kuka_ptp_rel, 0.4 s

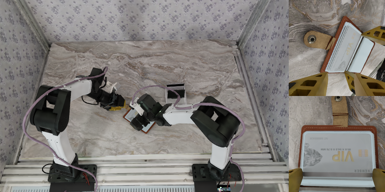R joints 50 105 51 0 -1 -2, 266 21 19, 35 45 -82, 80 -60 1, 84. L joints -16 107 63 -40 45 -11, 294 108 58, -11 -69 -71, -7 -71 70, 29. Camera -166 -7 970, 50 0 -87, 0 -100 -1

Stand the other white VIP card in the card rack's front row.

R: PTP_REL {A1 0.01, A2 -2.71, A3 -3.30, A4 2.55, A5 0.29, A6 0.37}
R: GRIP(81.1)
L: PTP_REL {A1 -0.62, A2 0.59, A3 -0.44, A4 1.65, A5 -0.07, A6 -0.90}
L: GRIP(27.7)
